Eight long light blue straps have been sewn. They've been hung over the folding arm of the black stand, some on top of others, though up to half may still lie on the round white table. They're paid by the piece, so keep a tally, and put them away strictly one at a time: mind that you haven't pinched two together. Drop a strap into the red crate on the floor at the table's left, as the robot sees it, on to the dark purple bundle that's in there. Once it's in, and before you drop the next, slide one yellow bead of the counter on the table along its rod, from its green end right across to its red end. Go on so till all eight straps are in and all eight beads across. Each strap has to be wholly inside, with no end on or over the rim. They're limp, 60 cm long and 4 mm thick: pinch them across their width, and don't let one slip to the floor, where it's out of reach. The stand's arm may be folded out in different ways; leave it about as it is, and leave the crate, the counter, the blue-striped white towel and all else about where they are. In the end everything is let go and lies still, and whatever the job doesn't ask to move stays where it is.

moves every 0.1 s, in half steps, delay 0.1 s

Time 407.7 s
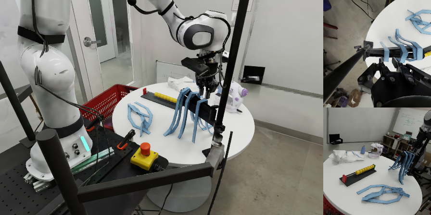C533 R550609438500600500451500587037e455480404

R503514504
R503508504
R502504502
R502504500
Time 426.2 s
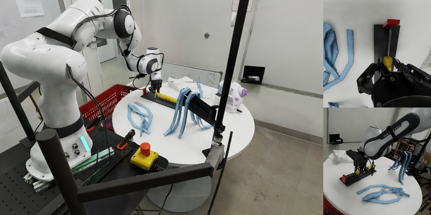C533 R492667547505599511556488582038e447534456

R500498498500500500467
R500498498500500500470
R491498506500500500470
R480498512500500500470
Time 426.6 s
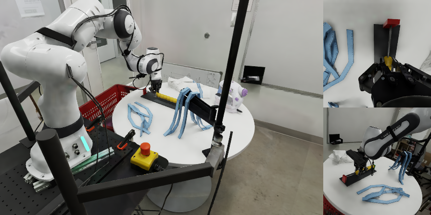C533 R492667547505599511556488582030e447534456

R458498526
R440498539
R424498550
R418500555
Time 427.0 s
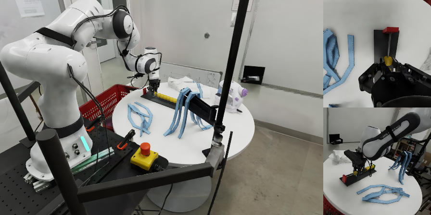C533 R489667550505599512556487582030e445535456

R426500550
R437500544
R455500532
R470500526
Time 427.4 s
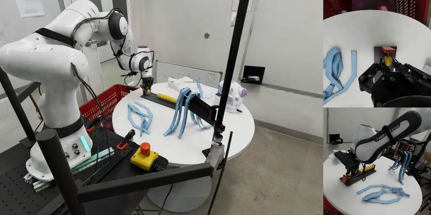C533 R476667558505599512555487582030e439537459

R484500515
R494500509
R497500507
R497500507
